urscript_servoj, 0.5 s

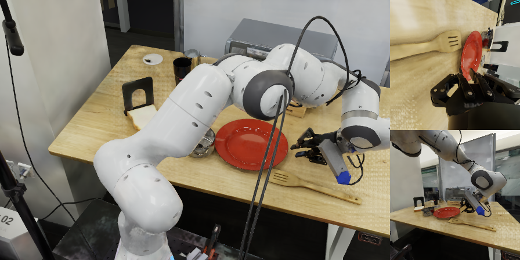R joints -29 49 -19 -86 53 91 -59, 533 -273 64, 12 76 -64, 10 64 76, 28. Camera -472 -346 1034, 67 29 -68, 40 -92 0
servoj([-0.5016, 0.8588, -0.3232, -1.4942, 0.9184, 1.5934, -1.0323])
rq_move(173)

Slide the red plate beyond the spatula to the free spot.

servoj([-0.4938, 0.8604, -0.3080, -1.5395, 0.9257, 1.6376, -1.0575])
rq_move(172)
